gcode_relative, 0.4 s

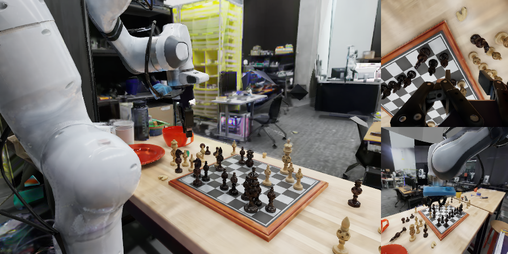R 407 203 172, 9 -3 -100, 48 88 1, 46. Camera -104 -389 395, 64 72 -25, 75 -67 -1

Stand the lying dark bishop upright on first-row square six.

G91 G1 X20.9 Y40.5 Z-1.9 A-1.1 B-1.6 C-7.1 S46.3
